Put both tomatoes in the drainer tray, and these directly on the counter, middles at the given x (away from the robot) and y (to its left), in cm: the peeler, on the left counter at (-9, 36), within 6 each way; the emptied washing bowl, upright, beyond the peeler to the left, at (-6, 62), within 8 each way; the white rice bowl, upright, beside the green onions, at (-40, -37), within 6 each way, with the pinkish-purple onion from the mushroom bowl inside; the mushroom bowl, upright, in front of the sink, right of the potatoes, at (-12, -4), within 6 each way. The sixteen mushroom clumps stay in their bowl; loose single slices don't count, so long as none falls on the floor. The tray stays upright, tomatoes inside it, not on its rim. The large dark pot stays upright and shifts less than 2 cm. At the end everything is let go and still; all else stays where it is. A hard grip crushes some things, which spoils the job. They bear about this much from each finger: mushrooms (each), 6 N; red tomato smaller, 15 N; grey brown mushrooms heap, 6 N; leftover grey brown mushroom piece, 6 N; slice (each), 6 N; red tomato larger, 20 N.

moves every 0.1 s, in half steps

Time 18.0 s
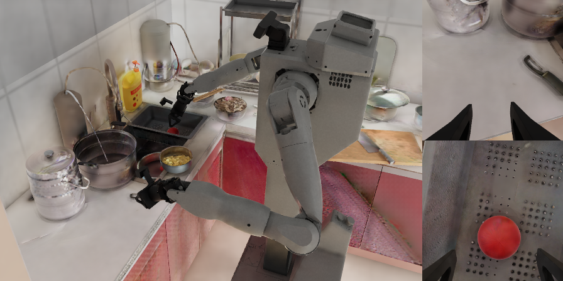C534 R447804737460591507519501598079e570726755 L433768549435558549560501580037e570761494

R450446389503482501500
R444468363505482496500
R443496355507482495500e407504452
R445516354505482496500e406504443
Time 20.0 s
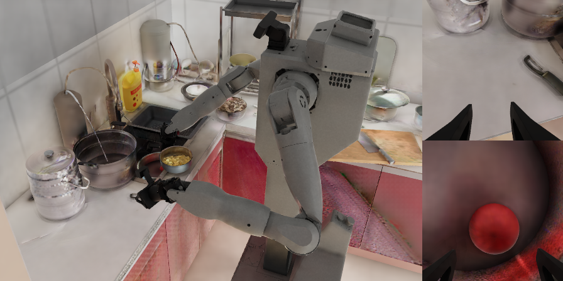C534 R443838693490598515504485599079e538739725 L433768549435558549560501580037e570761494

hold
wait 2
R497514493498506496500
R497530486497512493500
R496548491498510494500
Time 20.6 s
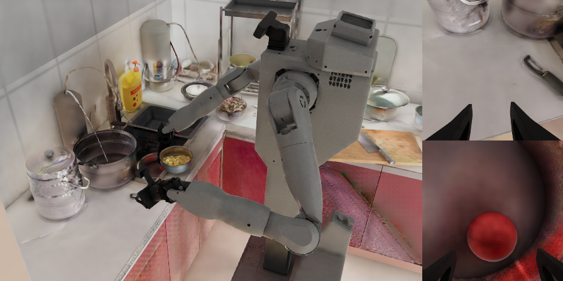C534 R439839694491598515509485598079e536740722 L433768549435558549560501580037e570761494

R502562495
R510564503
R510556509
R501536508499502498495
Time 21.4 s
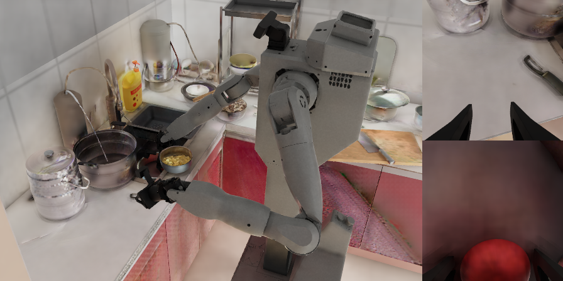C534 R438851695492598516510485598070e534745714 L433768549435558549560501580037e570761494

R508508499499500498495
R507506501499500498495
R506506500499500498495
R504504500499500498495
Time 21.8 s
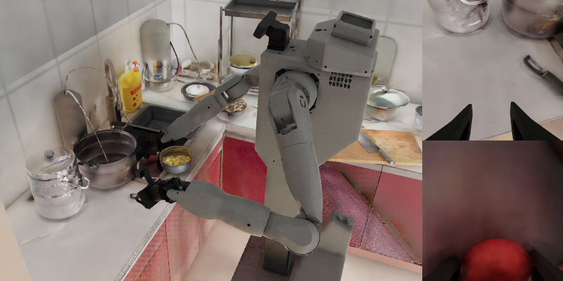C534 R439851695492598515510485598062e534745714 L433768549435558549560501580037e570761494

R504504500499500498495
R505504502
R504504500
R503502501
hold
R503502501500500500495
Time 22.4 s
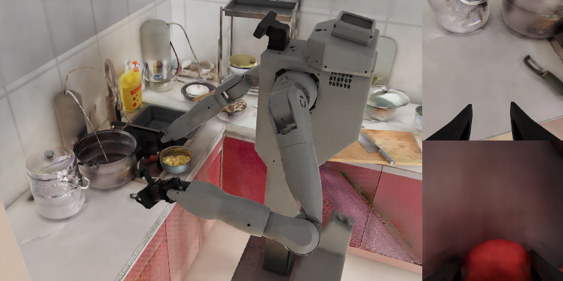C534 R439851695492599515510486598060e534745714 L433768549435558549560501580037e570761494

R502504499500500500495
R502504499500500500495
R502502499500500500508
R502502499
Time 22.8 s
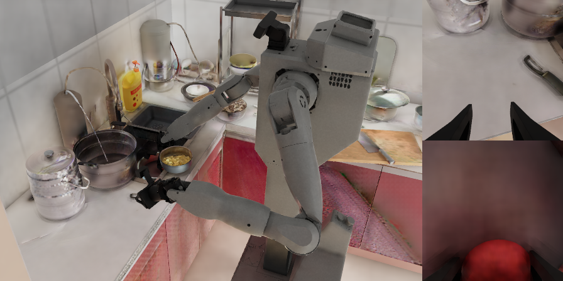C534 R439851695493599515510486598060e534745714 L433768549435558549560501580037e570761494

hold
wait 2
R496476512
R490450523501502502500
R485422526498500505500
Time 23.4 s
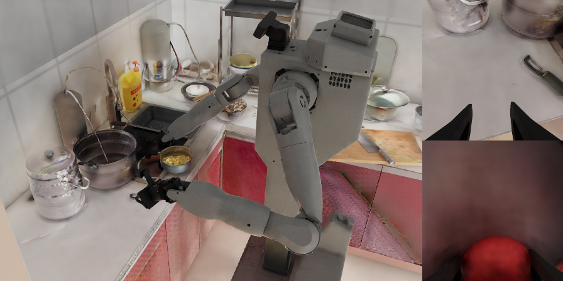C534 R441850695494599514510486599060e536744717 L433768549435558549560501580037e570761494

R480408530497498508500
R467376531493496514500
R459356526490496519500
R463348521487494521500
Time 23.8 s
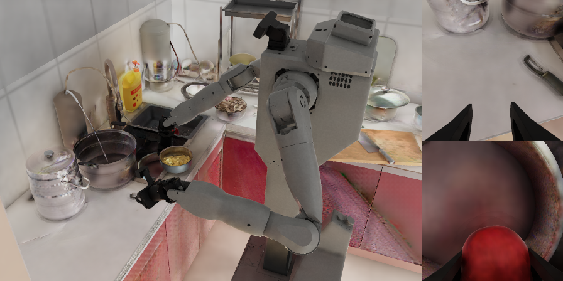C534 R439830697487599508507493600060e540736730 L433768549435558549560501580037e570761494

R469350525485494521500
R482350535482496520500
R490346545482496520500e546414585
R509364565483498518500e557412587
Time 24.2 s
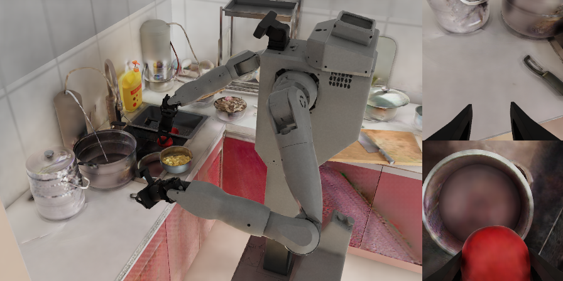C534 R439807701477597494503507600060e549725744 L433768549435558549560501580037e570761494

R518374581488502518500
R543412601490506513500
R566446614490506508500
R578490617494508500500e599464557
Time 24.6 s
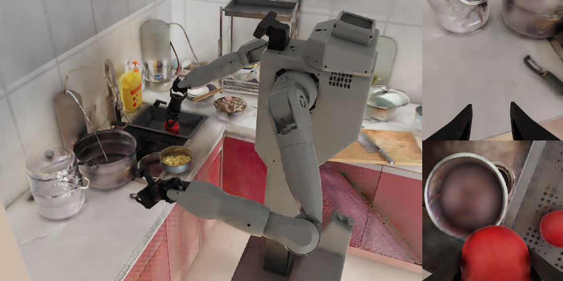C534 R448795717471595486505516599060e563716757 L433768549435558549560501580037e570761494

R583516619494510496500e592472545
R575550603494510491500
R556568585494510490500
R535580559492510490500
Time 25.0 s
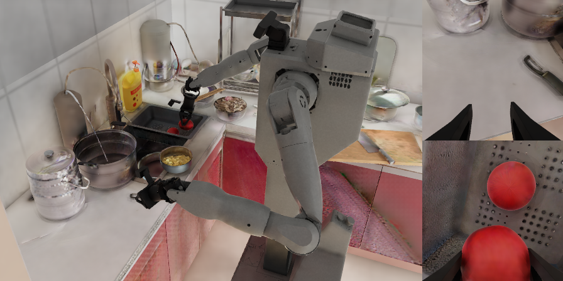C534 R465808737478596484513519597060e576715762 L433768549435558549560501580037e570761494

R521582537493508492500
R503562518495504498500
R491544504
R486518497
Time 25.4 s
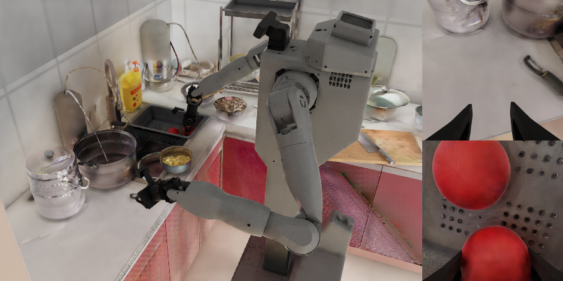C534 R468821742480596482517521596060e576720760 L433768549435558549560501580037e570761494

R486510497
R483500496499500503521
R487496495499500503521
R490494496499500503512
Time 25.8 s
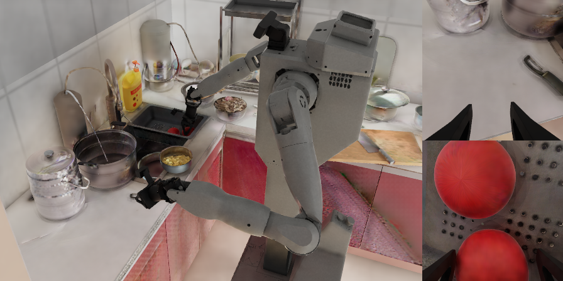C534 R467823741480596482516522596079e574721759 L433768549435558549560501580037e570761494

R491490499
R489488500
R488488503
R490490502
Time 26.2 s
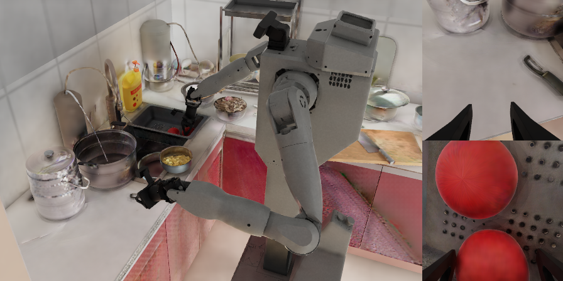C534 R467823741480596481516522596079e575721759 L433768549435558549560501580037e569761493

R494494500
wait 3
R501476508 L485492537500510494500
R502454516501502502500 L470482575501520487500
R506442519502498504500 L465480601501524487500
R511440521502496506500 L463476595500520489500e389468476
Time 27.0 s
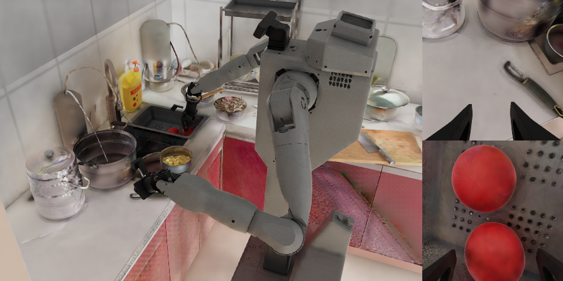C534 R467815742478596481515523596079e577718761 L430767564446562557569494572037e556759492

R518450512503490507500 L476490594500516489500e403470484
R523458499501486508500 L487508600498516486500
R521462494500482511500 L488504598500514489500
R517464493498482512500 L487498594501510493500e424492516
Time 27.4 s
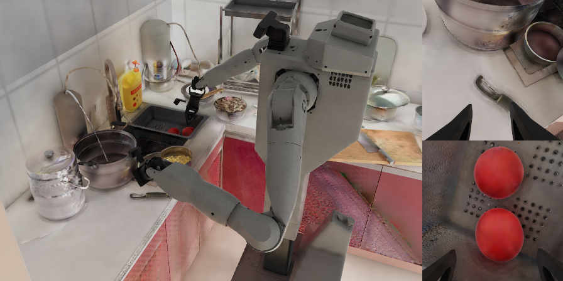C534 R470807741474594478503524597079e584713764 L429769584459566562575486564037e541757493

R516468496500484511500 L489498584500508496500e429482507
R516472496500484511500 L497500577498508496500
R517470493500482511500e533494508 L489494569498504501500
R518472497499482509500e533494506 L492494577499506498500
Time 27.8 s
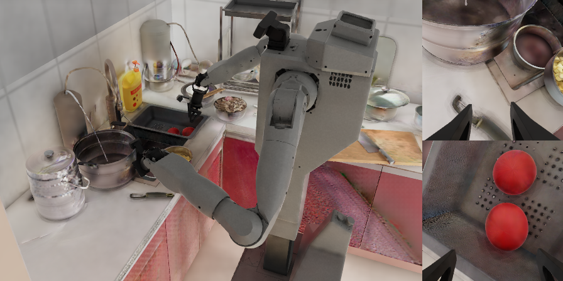C534 R472800739469591474488524596079e589710766 L429771601464568564578483560037e529755496

R517472500499484509500 L500498580499508498500e437482515
R522478500501484508500 L497494572497504499500
R520474501503482507500 L494490569498504501500
R519472503503482507500 L496488575498504501500
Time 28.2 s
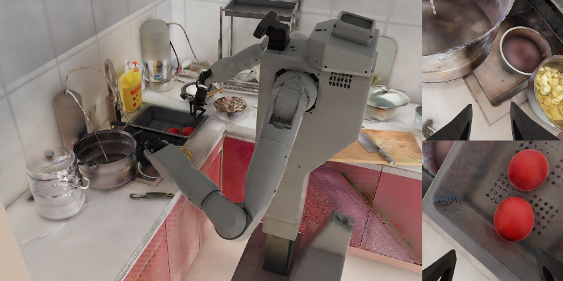C534 R477797738469590470475523594079e594708767 L431772616469569565580483558037e518753500

R516468507504482509500 L503494576497504499500e438482528
R517468506503482507500e532494504 L505492576497506499500e438480528
R521468509503482507500e532496504 L498484570496506502500
R525478509504484505500 L495480567497504503500
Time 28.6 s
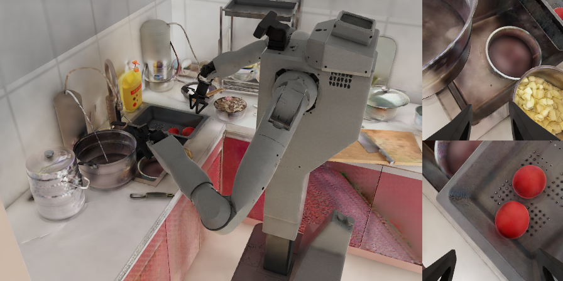C534 R479788739466588467461519590079e599705768 L433774630473572564582483555037e508751507

R536488509505482502500 L500480569496504502500e439478536
R529480514507482506500 L513490575497506497500e437472536
R522468517507482508495 L508488572495506498500e434468540
R520464522509482507495 L499480572494506502500
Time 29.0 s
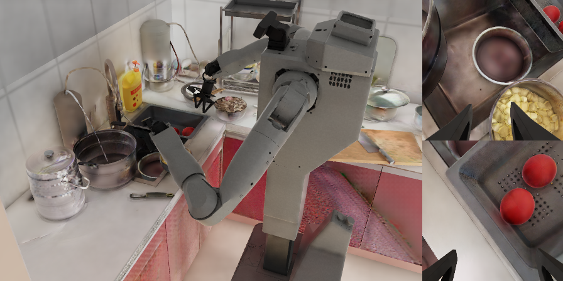C534 R486786740469589466449514585076e605703769 L437774643477575562584482552037e498748513

R522466521509482507495 L498476574493506503500
R524468522509482507500e534494499 L506480578494506500500e433464553
R529472523509482505495e534496499 L510490572491506499500e435458552
R532480526510482503500 L500488569490506502500e435458559
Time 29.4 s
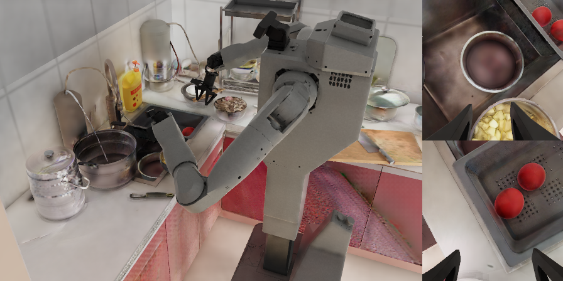C534 R489779745469589468437506578070e610700769 L440774656481579559586484549037e487743523

R542492524510480498500 L497490572488506503500e436458565
R533480528510480503500 L499488578490506502500e437456573
R527472530510480504495 L499498576487506501500e440454576
R529472534512482504495 L495504571486504502500e444452579
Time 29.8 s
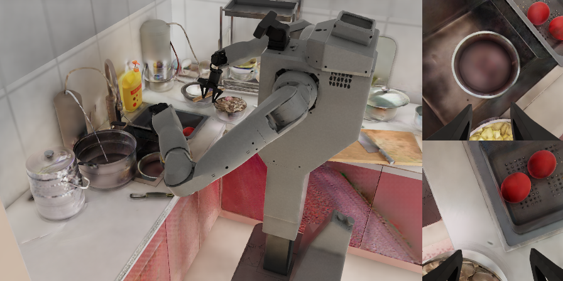C534 R497777749474592470426501567065e615698769 L441776668484584552587487547037e477736535

R531478533512480502495 L488514565482504503500
R534482531511480500500 L484520563482502503500
R536488535512480497495 L478536552480500504500
R539488536512478497500 L478550541477500503500e463450580
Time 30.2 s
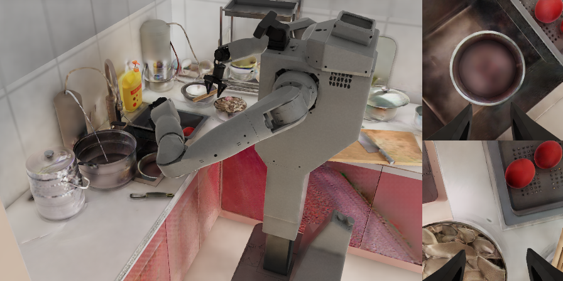C534 R504774755479594473417497555059e620695769 L439784678484590541588495548037e470729550

R539490536512476497495 L466562529476498504500e470452579
R539492538513478495500 L457570522476496504500
R540496540513478495500 L444572516476492505500
R540498540513476495500 L447580509476492504500e493482583
